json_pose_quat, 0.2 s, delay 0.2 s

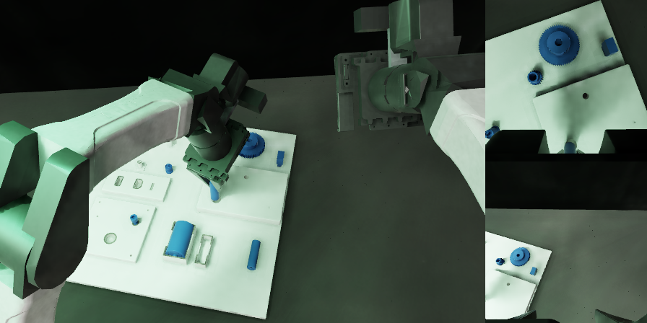R 330 -249 215, 72 1 -69, 0 -100 -2, 70. L 356 -21 61, 29 -22 -93, -61 -79 0, 13. Camera -121 -8 717, 62 -8 -78, -13 -99 0
{"right": {"position": [0.330, -0.249, 0.215], "rotation": [0.008, -0.920, 0.004, -0.392], "gripper": 0.070}, "left": {"position": [0.356, -0.021, 0.061], "rotation": [0.060, 0.929, -0.318, 0.177], "gripper": 0.013}}

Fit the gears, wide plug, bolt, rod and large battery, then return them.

{"right": {"position": [0.330, -0.248, 0.215], "rotation": [0.008, -0.920, 0.005, -0.393], "gripper": 0.069}, "left": {"position": [0.354, -0.021, 0.053], "rotation": [0.059, 0.935, -0.306, 0.167], "gripper": 0.000}}
